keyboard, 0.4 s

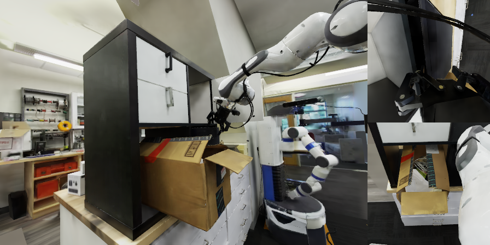R 179 13 885, -45 80 40, 59 60 -54, 88. Camera 356, 0 -6 100, 100 5 0

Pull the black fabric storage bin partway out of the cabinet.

> d4 f15 s3 k1 l1
